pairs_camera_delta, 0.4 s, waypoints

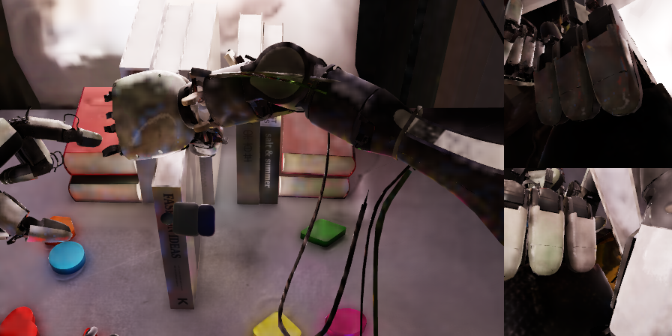R -95 -30 827, 0 58 82, 100 2 -1, 31, tips 39 101 71, 42 44 77, 25 77 8, 41 75 -4, 54 73 -18. L -216 20 825, 97 20 -13, 23 -93 30, 96, tips 30 -133 79, 29 -9 84, 24 -73 13, 39 -71 1, 53 -71 -12. Camera 796, 0 -71 -71

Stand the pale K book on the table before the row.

R: position x=-1 y=+3 z=+4 rotation rx=+0.1 ry=-0.1 rz=+0.0 grip=-31 thumb thumb_x=+0 thumb_y=+0 thumb_z=+0
